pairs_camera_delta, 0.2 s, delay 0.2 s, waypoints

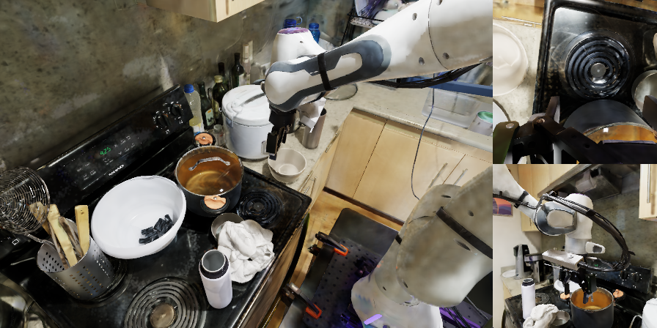R 95 -41 843, 0 72 69, -40 63 -66, 78. Camera 806, 0 -70 -71

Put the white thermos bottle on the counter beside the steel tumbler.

position x=-57 y=+79 z=-109 rotation rx=+1.0 ry=+0.8 rz=+0.9 grip=-1
